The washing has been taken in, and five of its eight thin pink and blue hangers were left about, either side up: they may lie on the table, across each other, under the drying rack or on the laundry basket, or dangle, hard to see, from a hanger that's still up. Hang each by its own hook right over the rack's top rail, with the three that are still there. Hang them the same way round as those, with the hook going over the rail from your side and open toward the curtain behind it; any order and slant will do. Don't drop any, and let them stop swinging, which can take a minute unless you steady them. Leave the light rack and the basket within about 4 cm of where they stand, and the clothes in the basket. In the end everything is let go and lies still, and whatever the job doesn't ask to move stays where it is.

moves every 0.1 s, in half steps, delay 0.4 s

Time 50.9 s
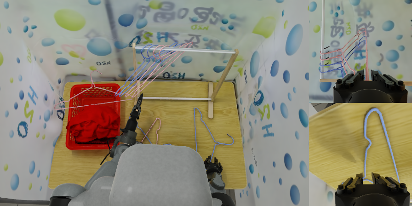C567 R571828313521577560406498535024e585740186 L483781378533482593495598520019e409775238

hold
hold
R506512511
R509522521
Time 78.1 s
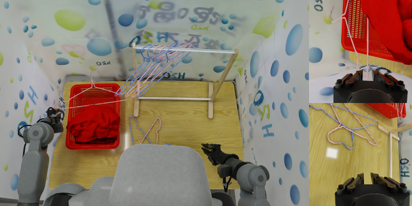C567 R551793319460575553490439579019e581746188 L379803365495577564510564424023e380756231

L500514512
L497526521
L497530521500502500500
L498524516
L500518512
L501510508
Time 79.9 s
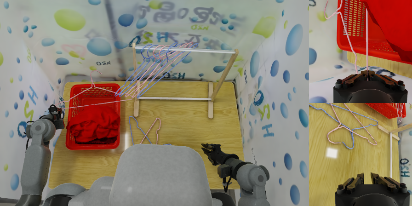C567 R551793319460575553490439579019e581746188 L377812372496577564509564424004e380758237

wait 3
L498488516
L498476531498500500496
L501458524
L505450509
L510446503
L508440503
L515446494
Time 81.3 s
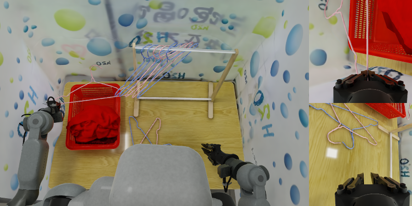C567 R551793319460575553490439579019e581746188 L379800375495578562509563422004e377757242

L534476479505510505496
L546472468505514507496
L560468462505516507496
L537476477503510506496
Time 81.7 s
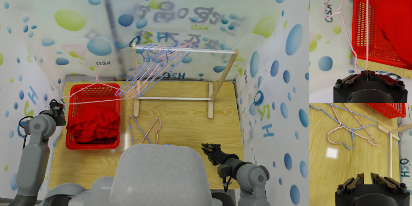C567 R551793319460575553490439579019e581746188 L387792370497577564505564424004e376755238

R500498500501504504500 L541484476503512508496
R498498498501508508500 L550484467506518511496
R500500498501510510500 L567484459504522512496
R500502498501508508500 L543488474503514508496
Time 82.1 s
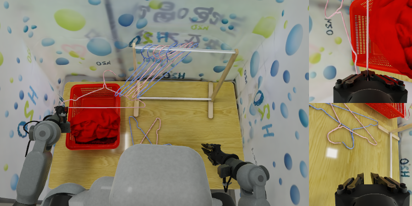C567 R551793319460575553490439579019e581746188 L394788365499575566497566425004e375753233

R501500496501512510506 L548492480505516507496
R501498496504516516506 L559494474506520511496e484474484
R501498494505518520500 L570494468506522511496e482470486
R505500493501518520500 L572492478510522511496
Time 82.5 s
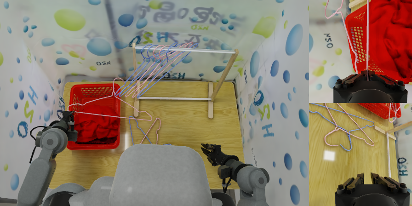C567 R551793319459573555497438579019e578746186 L404785358501573568483567428004e375749227

R505500493501518520500e475480475 L577496486510522511496
R508498497502518518500e480476474 L575496488510520511496
R507502491500518518506 L576492494513520508496
R507498495501518520506 L578492498513520508496
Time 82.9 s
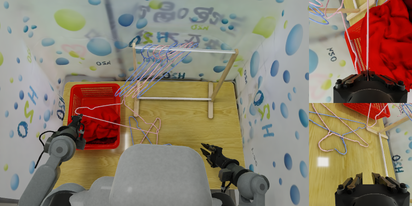C567 R550792318457566561511437576025e570745181 L415784354504570571468569434004e372745224

R508496497501518520500e491476481 L575494500513520508496
R510494499499518520500e504470481 L577490504515520508496
R507500493497516521500 L577490504515518508496
R508496497498516518500 L577490506515518506496
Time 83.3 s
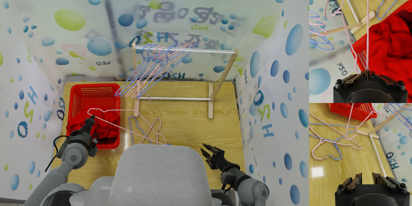C567 R551791318456559568529438573028e566742177 L429783353508564576454570446004e372745226

R512496500498518518505e502476488 L576488508515518506496
R512494502499518520505e515472488 L574484508515516506496
R508498497496514519500 L573482506515516506496
R506500499497508510500 L547490504508512503496e507512519
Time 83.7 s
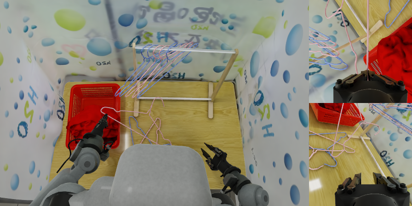C567 R552789318456553573546444568031e564738174 L444781354515556582443572461004e373749230

R508496503498510512500e514484496 L545488504508512503496e507512519
R511494507498516516500e515480494 L558478509515514506496
R508496503496514517500 L571476507517516506496
R504498501498508512500 L545486502508510503496
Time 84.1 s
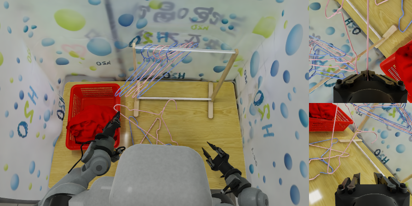C567 R554787318458548577560451563035e564735172 L458778356521548585436572476004e378755234

R509496505497510510500 L543484502508510503496
R511494509496516517500e510488497 L557472507515514506496
R512488513498518518500e514486496 L570470507515516506496
R503496504497508510500 L543482504508510503496
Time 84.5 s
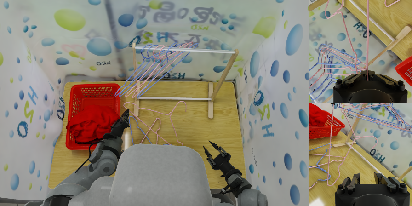C567 R555786320460544580571459558035e566732172 L468774357528540587431572489004e381759239

R505494505497508510500 L543480504508510503496
R510490513496514515500 L555472507513514506496
R512488517496518517500e506500501 L568466507517516506496
R508488513500510512500e514492500 L541480505511510505496
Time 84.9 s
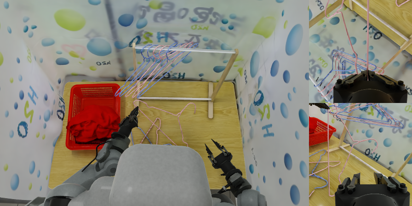C567 R557784322464542583580468551035e567731171 L479769358534534588428569501004e385763243

R503494510495508511500 L543484504509510505496
R512494515494514515500 L555472507513514506496
R511484523498518516500 L566468507515516506496
R510490517499512510500e506502503 L541480505509510505496
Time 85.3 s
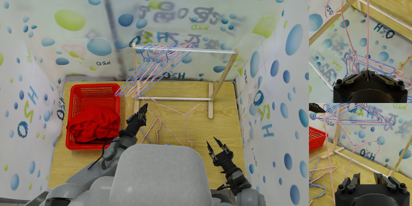C567 R559782324467541585587478544035e567732171 L490764360540527587426566514004e389766249

R506488517497510510500e515502506 L543482506509512505496
R509492521494514513500 L556474509513516506496
R510486529496518515500 L564470510515516508496
R505488520499510510500 L541482507509510505496
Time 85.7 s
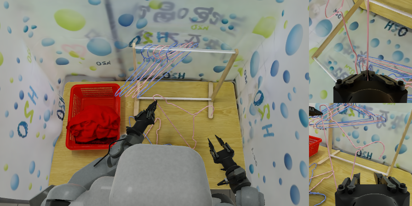C567 R561781327472541587593488536035e567734172 L500759361547522586425561526004e393769255

R507488521499510510500e510514511 L543480506509510505496
R512490529496516515500e512520517 L556476509511514509496
R508488531498516512500 L558472509513516506496
R505488524499510508500 L541480507509510505496
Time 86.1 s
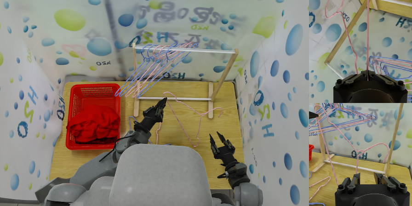C567 R563780331476542588596498527035e568737174 L511754363554517582425555538004e397771263

R505490520499508508500e512514513 L533486506507508505496
R507492519499510508500e518508512 L531486504507508505496
R502496516499508506500 L525488505506506503496
R502496514501506504500 L522490501504506501496
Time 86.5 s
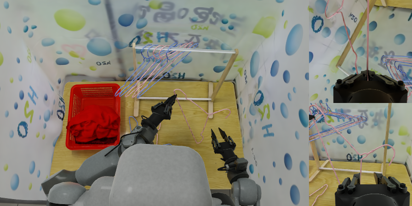C567 R565779335482543588598506517035e569741177 L521749364561513578427548549004e401771270

R504494512501504504500e517500508 L518494502504504503496
R503496508499504504500e523494507 L516492502504504503496
R501500506498502502500 L514494500
R501500506501504504500 L512494502502504502496
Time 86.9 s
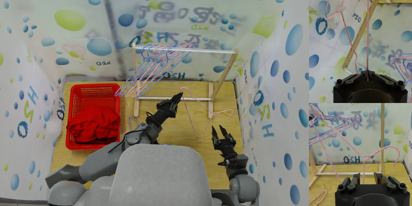C567 R566778339485543589599511511035e571743180 L527746365565512575428544555004e404771275

R503498508 L514494502
R503500506498504502500e527490505 L510496503502502502496
R503500504e529488504 L506498499
R496500501
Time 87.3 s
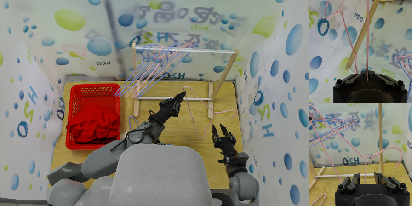C567 R566777340486543589599514508035e574743181 L530745365566511574429541557004e406771278

hold
hold
hold
R498512514502500502500
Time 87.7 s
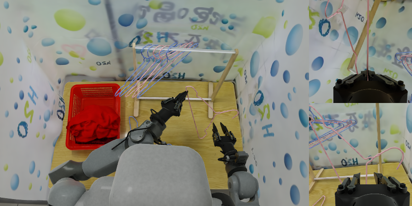C567 R567777341488544589599515506035e576743182 L532744366567511574429540559004e407771279

R495522527503502504500
R498522529
R497514525504500501500e525508523
R498508516e530496514
R498510512
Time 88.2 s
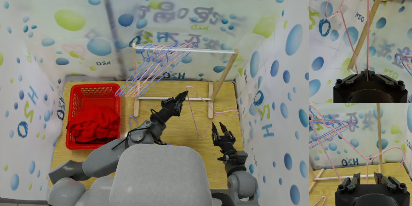C567 R566778342487543589599515506035e577743183 L532744366567511573429539559004e407771279

R498506514
R498506516
R498506516
R500504516e522502517
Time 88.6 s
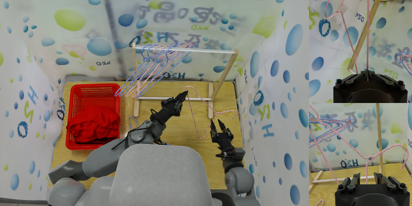C567 R566782347488541590598517506035e580746187 L532744366567511573429539559004e407771279

R500504514e526498517
R497502508500500500465
R499500504500500500465
R500500502500500500477
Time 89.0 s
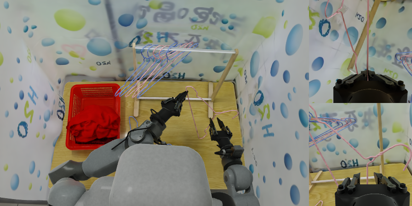C567 R565783349487542590598517506035e581748189 L532744366567511573429539559004e407771279

hold
hold
hold
hold
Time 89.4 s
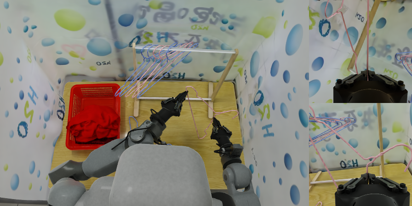C567 R565783351488542590598517506004e584747191 L532744366567511573429539559004e407771279

hold
hold
hold
L500500500500500500516
L500500500500500500516
L500500500500500500513
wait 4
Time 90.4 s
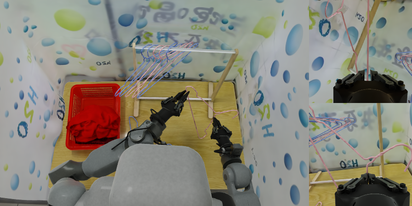C567 R565783351488542590598517506004e584748191 L532744366567511573429539559017e406771279

L483498482
L467496464
L460484459499500496500
L461470461501500492500
Re516488502 L471448480502500488500
Re521486503 L481432494502502486500
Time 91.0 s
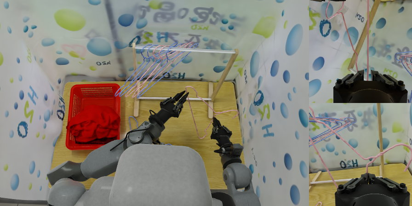C567 R565783351488542590598517506004e584748191 L531744365567511573429539559018e405771279

L484422502504502483500
L488452502503500490500
R497496506504498497497 L488454502503500490500
R494490515509494495497 L486440504502500486500
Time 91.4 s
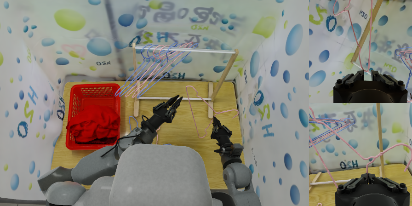C567 R565783351488541590598517505004e586747192 L523737357568507573432543559018e398769273

R490488519511494492497 L482424504504500483500
R496494513507496495497 L488450502502500488500
R488488520511494492497 L488450500502500488500
R486480530519490487497 L486438500502500486500
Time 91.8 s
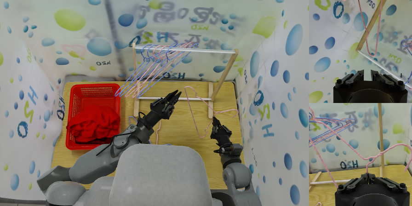C567 R565783352487540591599515507004e587746192 L521725358569499572437549561018e398769274

R482480531519490487497 L484432500504500485500
R481480537520488485497 L490464499501500492500
R474470546526484480497 L496490501
R477466552527484478497
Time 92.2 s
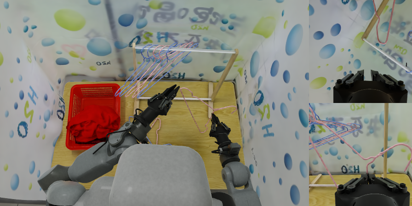C567 R563780356485533593599508513004e589747195 L518714358569492572442554562018e399769275

R477464552527484478497
R481462551529486478497
R481462551529486478497
R481464551527486478497
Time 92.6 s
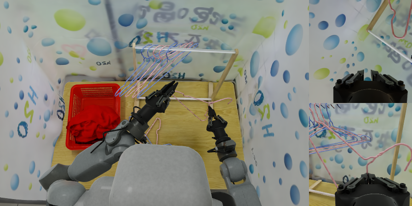C567 R558775363479519596597492523004e592750201 L517708358569488572445556562018e400769276

R483460551527486478497
R480458547529486478497
R478458543529486478497e485536554
R471460540527488476497e473542552
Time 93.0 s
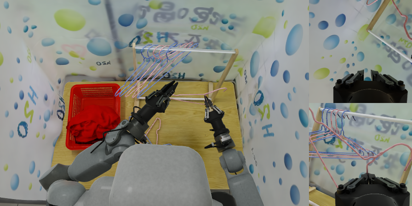C567 R554768373470503595591471529004e595754211 L517708358569488572445556562018e400769276

R469456540530490480497
R458456536529490478497
R454460534527490476497e467536555
R445456529525490475497e458538550
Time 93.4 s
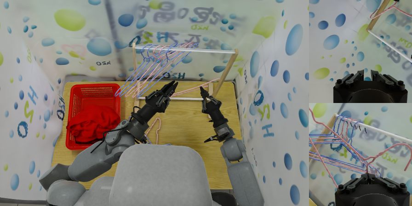C567 R548761381459490591580449531004e595759223 L517708358569488572445556562018e400769276

R448458531523494475497
R466468519514496486497
R464472519508496481497e476518529
R449474523508496467497e471520540
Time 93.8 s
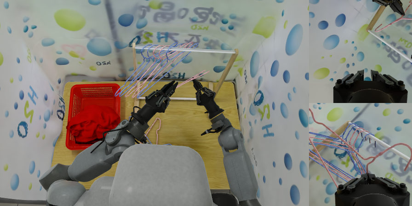C567 R538754388449482584566429525004e590766233 L517708358569488572445556562018e400769276

R447454525506496467497
R453460522500496470497
R469468512501496480497e480510533
R473476510500498482497e468516531
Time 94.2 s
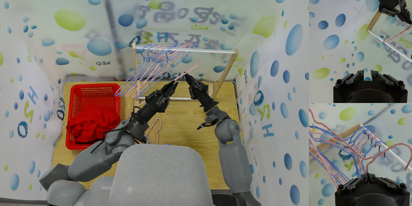C567 R529751393443487581550416521004e585770241 L517708358569488572445556562018e400769276

R474480514496500482497
R471472510498498482497
R479478507498498486497e474510530
R482484504499500490497e461516525
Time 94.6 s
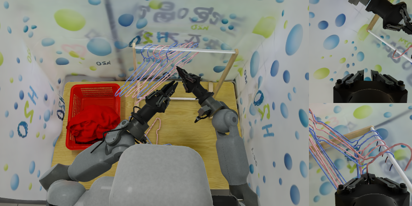C567 R521747397440500580531408523004e583771249 L517708358569488572445556562018e400769276

R485482506497500494497
R484484504497500492497
R485484506497500490497e467508527
R482488504497498490497e457512528
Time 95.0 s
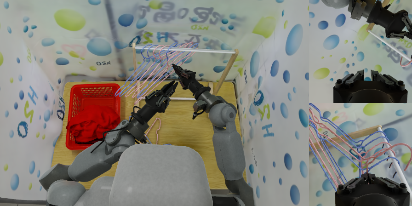C567 R517746399441511580519406527004e579773256 L517708358569488572445556562018e400769276

R483478506499500496497
R490484503
R494490499
R498496498
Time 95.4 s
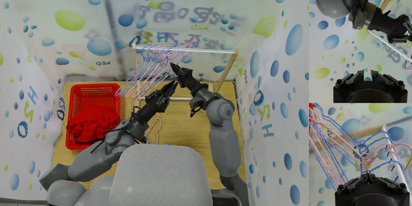C567 R514745400443519580513406532004e574774261 L517708358569488572445556562018e400769276

R498496498
R498496498
R498496498
hold
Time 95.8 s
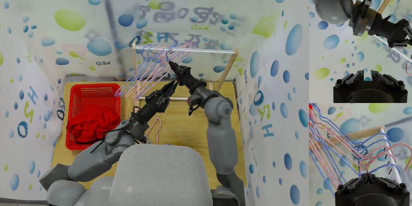C567 R513743401443520580512406532004e571775263 L517708358569488572445556562018e400769276

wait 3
R523500519
R541502537498498502497
R554504545
R541504535496502501496e486498528
R527516523e476506513
R514520516
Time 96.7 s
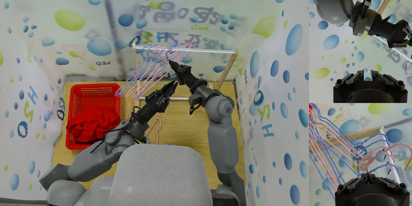C567 R514743402442519579512406532004e572774265 L517708358569488572445556562018e400769276

R512528513
R511526509
R509522505
R508520503
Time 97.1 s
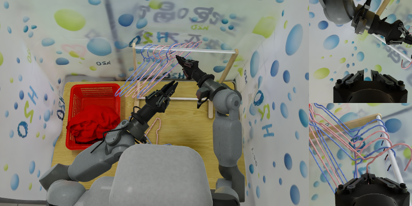C567 R521744408442520579512406533004e571773269 L517708358569488572445556562018e400769276

R506520503e485506496
R506522503e483506496
R503520504
R502516502
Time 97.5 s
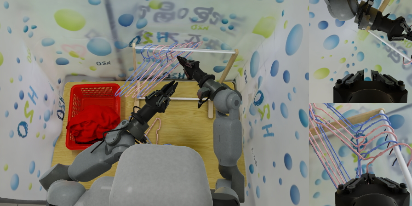C567 R523747410442520579512406533004e571774269 L517708358569488572445556562018e400769276

R502510500
R502506500
R502504500
R502504500
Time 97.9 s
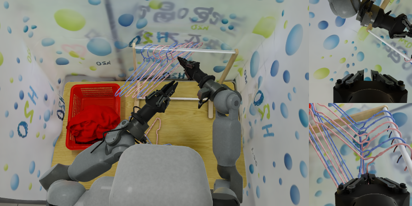C567 R524750411442520579512406533004e569774268 L517708358569488572445556562018e400769276

R502506500
R502504500
hold
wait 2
R500500500500500500517
